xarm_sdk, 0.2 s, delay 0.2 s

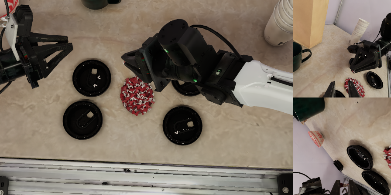R 273 30 110, 31 74 -59, -62 -32 -72, 13. L 279 155 175, 44 -88 -18, -80 -47 37, 20. Camera 1 6 860, 24 -2 -97, -1 -100 1
right.set_servo_cartesian([272.5, 29.9, 109.9, -129.4, 21.0, -39.1])
right.set_gripper_position(119)
left.set_servo_cartesian([279.3, 154.7, 175.4, 115.8, -65.9, 2.6])
left.set_gripper_position(180)

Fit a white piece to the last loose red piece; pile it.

right.set_servo_cartesian([246.0, 14.5, 90.7, -153.8, 13.8, -47.3])
right.set_gripper_position(90)
left.set_servo_cartesian([268.3, 160.4, 165.5, 118.7, -64.9, -2.2])
